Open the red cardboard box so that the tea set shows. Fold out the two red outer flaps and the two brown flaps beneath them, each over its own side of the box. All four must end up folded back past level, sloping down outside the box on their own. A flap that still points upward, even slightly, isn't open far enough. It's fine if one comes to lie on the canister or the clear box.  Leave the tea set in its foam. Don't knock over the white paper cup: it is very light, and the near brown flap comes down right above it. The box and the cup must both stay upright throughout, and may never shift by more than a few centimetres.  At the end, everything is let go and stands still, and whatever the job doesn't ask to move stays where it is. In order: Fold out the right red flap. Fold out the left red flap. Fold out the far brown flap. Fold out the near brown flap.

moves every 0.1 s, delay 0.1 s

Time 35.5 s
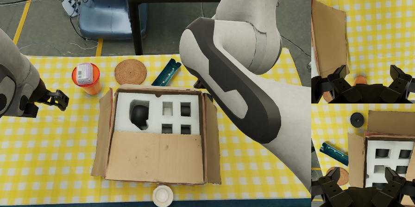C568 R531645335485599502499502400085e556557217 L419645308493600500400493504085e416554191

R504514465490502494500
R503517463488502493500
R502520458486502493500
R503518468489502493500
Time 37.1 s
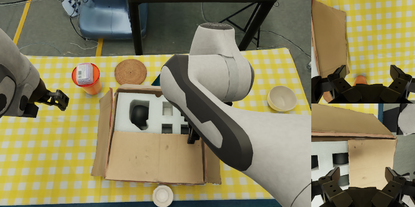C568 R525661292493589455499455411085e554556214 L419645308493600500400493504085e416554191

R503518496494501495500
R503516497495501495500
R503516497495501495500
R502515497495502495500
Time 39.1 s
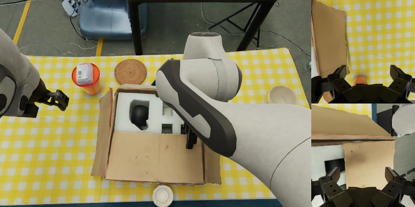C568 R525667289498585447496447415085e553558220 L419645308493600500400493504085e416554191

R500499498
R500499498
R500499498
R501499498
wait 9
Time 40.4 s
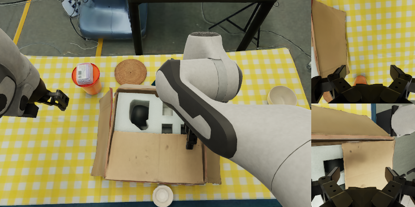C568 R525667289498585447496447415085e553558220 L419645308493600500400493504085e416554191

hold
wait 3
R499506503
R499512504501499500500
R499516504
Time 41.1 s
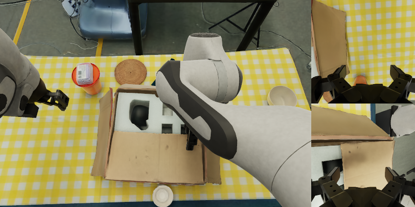C568 R526667288498585447496447416085e553558220 L419645308493600500400493504085e416554191

R499519503
R498519501
R497518500
R497515499499498501500
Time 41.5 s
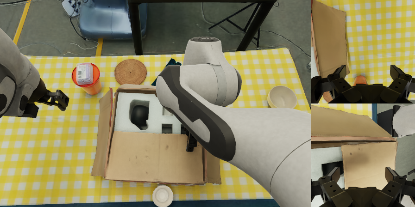C568 R526670288498585447496447415085e553558220 L419645308493600500400493504085e416554191

R496513498
R496510497498499501500
R495509496
R494504494495499501500
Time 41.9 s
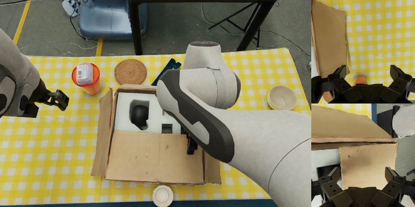C568 R527672286498584446497446416085e553558220 L419645308493600500400493504085e416554191

R494500493493499501500
R494490492491499501500
R494481491490499501500
R493467489491500501500
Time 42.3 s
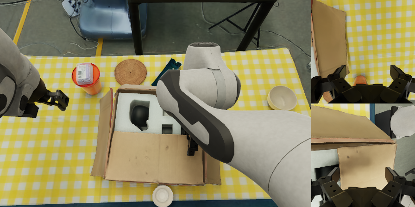C568 R527671284499583444497444417085e553558219 L419645308493600500400493504085e416554191

R493457488493500501500
R492447480496501501500
R491440476
R489437465502502502500
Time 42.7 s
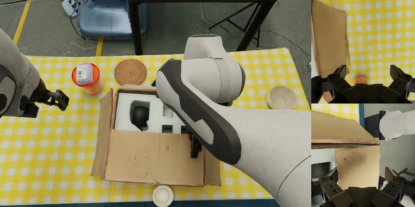C568 R528660280501579439498439421085e554557215 L419645308493600500400493504085e416554191

R486438455504502502500
R486451449505503502500
R486465445506503502500
R486476445506503502500
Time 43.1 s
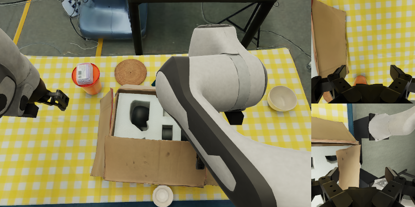C568 R527643270501582442499442418085e555553199 L419645308493600500400493504085e416554191

R487487459503503502500
R487492459503503502500
R486494458503503502500
R486494456503503502500
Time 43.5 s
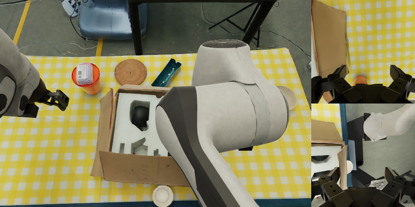C568 R527638258501585447498447415085e556553182 L419645308493600500400493504085e416554191

R485497451503503502500
R485499447504503502500
R486500454503503502500
R487504454504502502500
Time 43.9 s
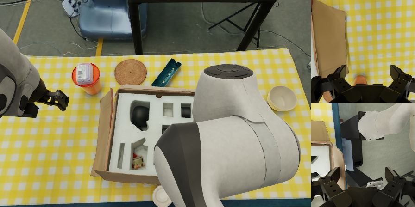C568 R527638246501586449498449414085e558555168 L419645308493600500400493504085e416554191

R487506454505502503500
R500504470509502503500
R514500485514502502500
R526496503516502503500
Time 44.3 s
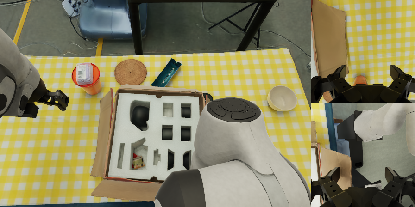C568 R527639235502588453498454411085e560560154 L419645308493600500400493504085e416554191

R536494514516502502500
R533495517513501502500
R534495521511500502500
R534495525510500502500
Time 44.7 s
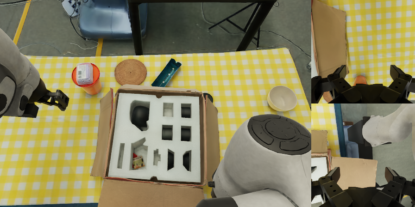C568 R537638237500594466496466406085e562566144 L419645308493600500400493504085e416554191

R532495526509499501500
R533494529509499501500
R533492531508499501500
R532491531508499501500
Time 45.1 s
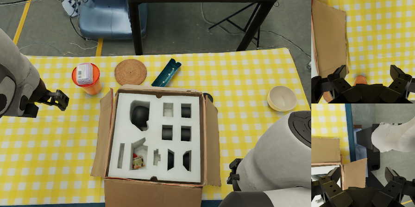C568 R547637244500597475496475403085e561567143 L419645308493600500400493504085e416554191

R523492525506500501500
R519491524505500501500
R516491524504499501500
R515491525503499501500
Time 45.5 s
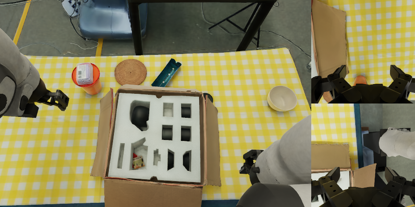C568 R555637250500598481496481402085e561567143 L419645308493600500400493504085e416554191

R514491524
R513492523501500501500
R511493522
R510494521500499500500
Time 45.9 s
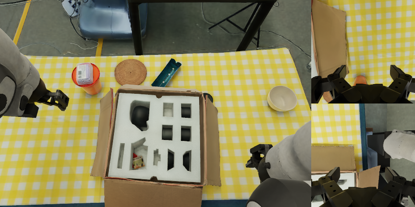C568 R558635253499599485496485401085e560567143 L419645308493600500400493504085e416554191

R509495520
R509495520500499500500
R509495520
R507495517
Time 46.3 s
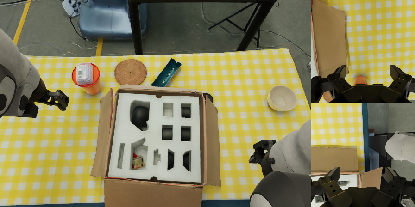C568 R560635256500599486497486401085e560565145 L419645308493600500400493504085e416554191

R506495515
R504496513
R503496513
R503496513
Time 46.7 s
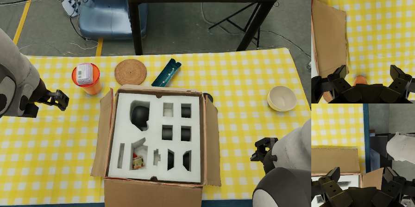C568 R561635257500599487497487401085e560565146 L419645308493600500400493504085e416554191

R503496513
R503497511
R502499508
R501500505
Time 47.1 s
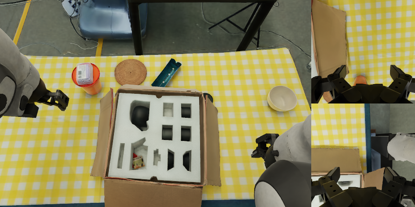C568 R562634259500599487497487401085e560564148 L419645308493600500400493504085e416554191

hold
hold
R499499497
R499499497
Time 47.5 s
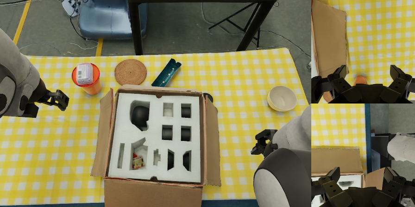C568 R562634261500599485497485401085e560562151 L419645308493600500400493504085e416554191

R499499497
R499499497
R499499497
R499499497
R499499497
R499499497
R499500497
R499501497
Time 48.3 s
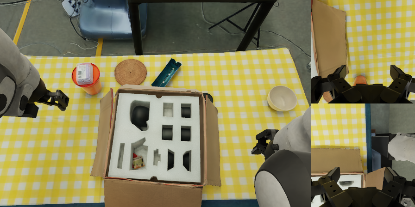C568 R562633261500599486497486401085e560562151 L419645308493600500400493504085e416554191

R499503497
R499503497
R499503497
R499501498
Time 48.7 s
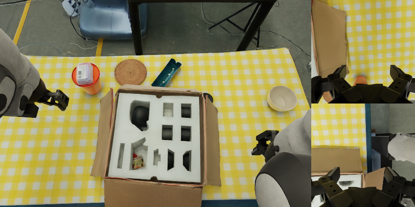C568 R562633260500599486497486401085e560563150 L419645308493600500400493504085e416554191

hold
hold
hold
hold
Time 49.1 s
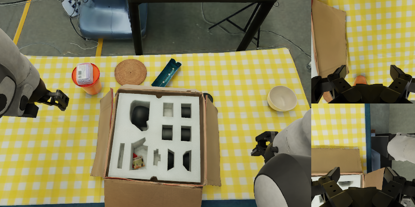C568 R562634260500599486497486401085e560563150 L419645308493600500400493504085e416554191

hold
hold
hold
hold
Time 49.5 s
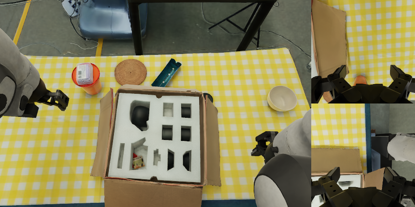C568 R562634260500599486497486401085e560563149 L419645308493600500400493504085e416554191

hold
hold
hold
hold
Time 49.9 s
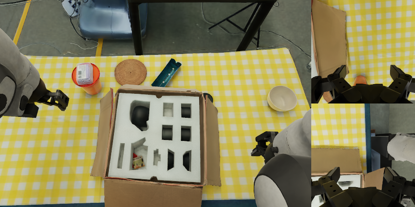C568 R562634260500599486497486401085e560563149 L419645308493600500400493504085e416554191

hold
hold
hold
hold
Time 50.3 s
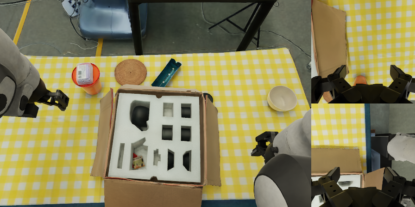C568 R562634260500599486497486401085e560563149 L419645308493600500400493504085e416554191

done
